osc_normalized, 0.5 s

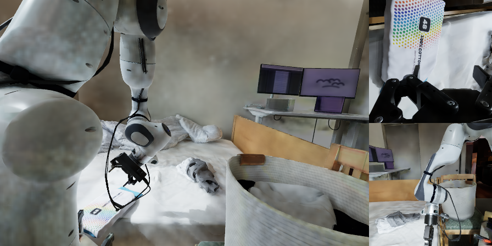R 344 271 159, -25 63 -74, -27 69 68, 89. Camera -73 -303 552, 86 48 -17, 49 -87 5

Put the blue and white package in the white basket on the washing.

[-0.174, -0.189, -0.194, 0.299, 0.156, -0.027, -1.00]
